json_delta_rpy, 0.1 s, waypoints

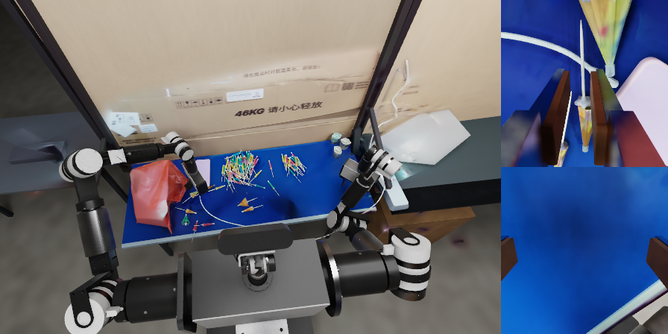R 407 -469 51, 2 -2 -100, -70 -72 0, 74. L 488 206 37, 0 0 -100, 89 46 0, 11. Camera -160 13 1218, 53 -3 -85, -11 -99 -3

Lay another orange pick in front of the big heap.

{"left": {"position": {"x": -3.4, "y": 3.1, "z": 0.0}, "rotation": {"roll": -0.1, "pitch": -0.2, "yaw": 0.9}, "grip": 0.13}}
